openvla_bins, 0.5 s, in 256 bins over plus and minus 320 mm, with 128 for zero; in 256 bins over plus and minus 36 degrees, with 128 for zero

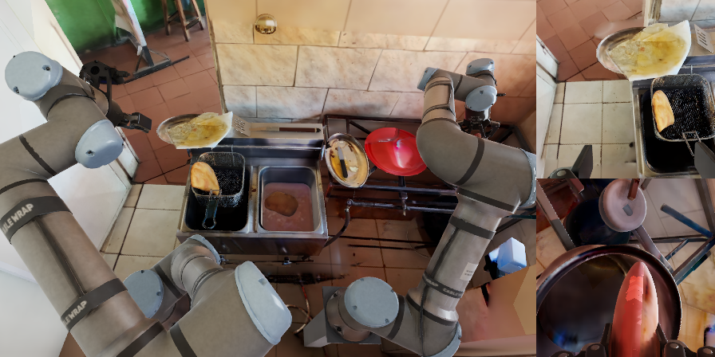R 813 -145 1095, 38 72 57, 72 15 -68, 37. L -363 -132 742, 1 9 100, 100 6 -1, 87. Camera 1835, 1 -56 -83

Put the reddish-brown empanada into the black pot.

130 133 133 127 129 127 106 128 128 128 128 128 128 254
